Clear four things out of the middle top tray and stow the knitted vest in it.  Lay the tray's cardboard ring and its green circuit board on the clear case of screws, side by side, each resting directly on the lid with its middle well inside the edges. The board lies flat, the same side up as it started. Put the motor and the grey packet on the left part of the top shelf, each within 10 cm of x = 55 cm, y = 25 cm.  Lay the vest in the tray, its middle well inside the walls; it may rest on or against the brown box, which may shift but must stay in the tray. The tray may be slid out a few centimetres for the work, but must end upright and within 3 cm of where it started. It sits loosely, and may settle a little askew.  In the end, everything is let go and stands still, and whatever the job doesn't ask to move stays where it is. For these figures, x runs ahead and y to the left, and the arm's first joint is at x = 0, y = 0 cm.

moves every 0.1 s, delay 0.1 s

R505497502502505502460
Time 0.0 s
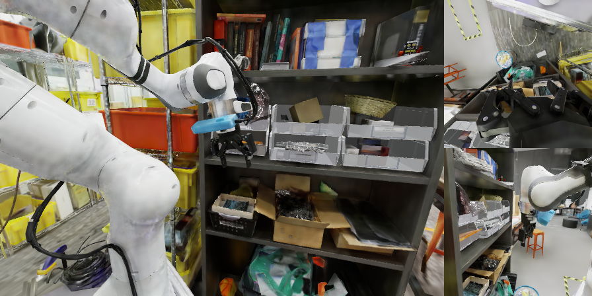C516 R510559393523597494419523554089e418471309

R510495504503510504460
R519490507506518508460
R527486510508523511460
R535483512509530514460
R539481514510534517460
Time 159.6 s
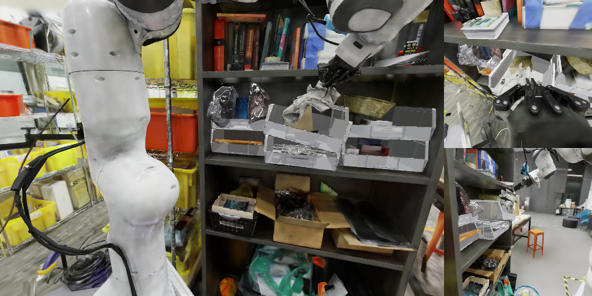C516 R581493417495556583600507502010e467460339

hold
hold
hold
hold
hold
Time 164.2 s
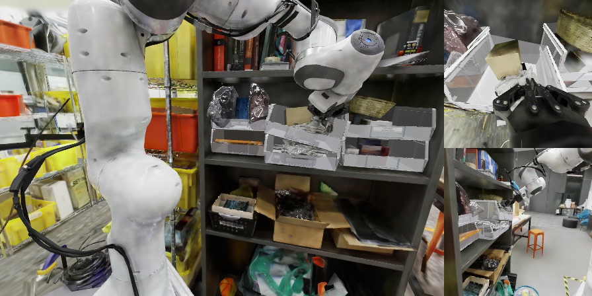C516 R590521431519557580596506473010e467460344

R494523506
R494520506
R495517505
R495514505
R495513505
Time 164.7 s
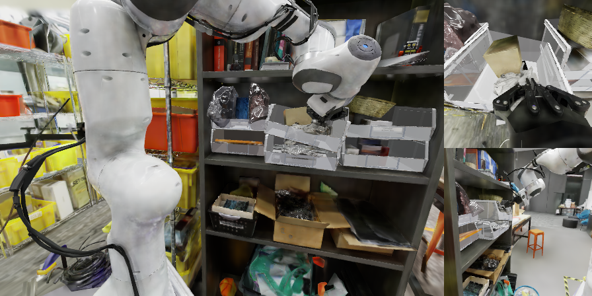C516 R590524431519557580596505473010e467460344

R495511505
R496508504
R496507504
R496506503
R497504503
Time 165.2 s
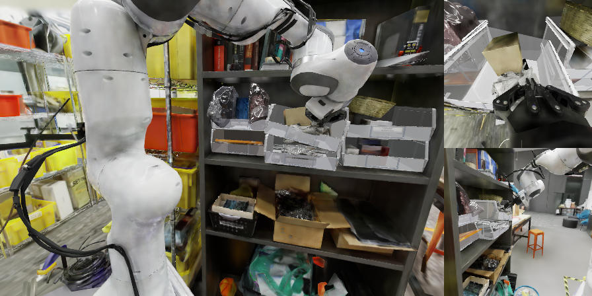C516 R590527432520558579596505473010e468460345

R497502502
R497502502
R498501502
R498501502
R498501501
R498501501
R498501501
R498501501
R498500501
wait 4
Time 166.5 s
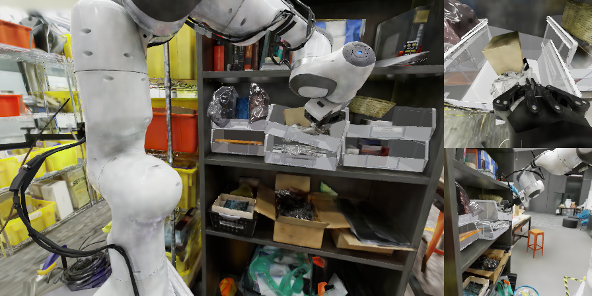C516 R589527432520558579596505473010e468460345

hold
hold
hold
hold
hold
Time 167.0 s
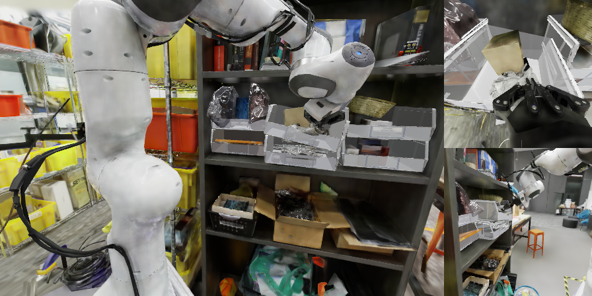C516 R589528432519558579596505473010e468460345

hold
hold
hold
R500498499
R500498499
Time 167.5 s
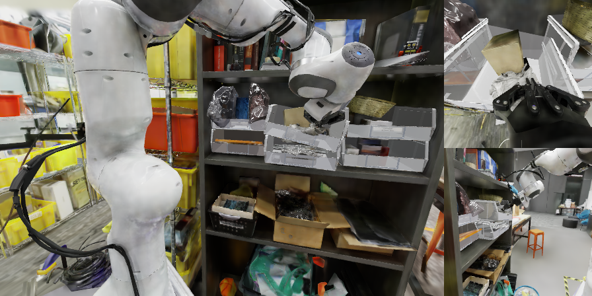C516 R589528432519558579596505473010e468460345

R500498499
R500498499
R500498499
R500498499
R500498499
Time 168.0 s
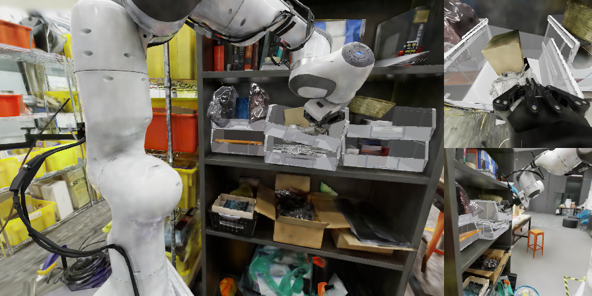C516 R589528432519558579596505473010e468460345

hold
hold
hold
hold
hold
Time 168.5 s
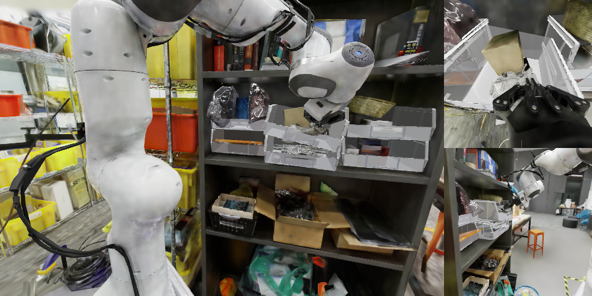C516 R589527432519558579596505473010e468460345

hold
hold
hold
hold
hold
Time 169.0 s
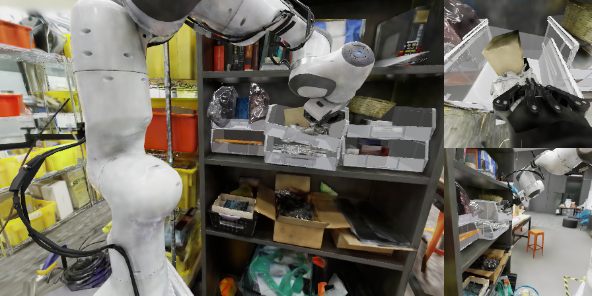C516 R589527432519558579596505473010e467460345

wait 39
R502502501500504500490
R504503502499508500490
R506505503499512501490
R507505505499514500490
R507506506499515500490
R508507506499516500490
